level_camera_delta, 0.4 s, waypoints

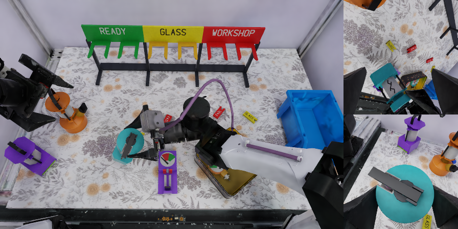R -107 510 211, -99 6 -16, -17 -21 96, 70. L -293 451 299, 15 82 55, 52 -54 66, 98. Camera 708, 0 87 50, 100 -1 0

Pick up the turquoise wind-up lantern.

R518466489518488513460 L517493482470491464500
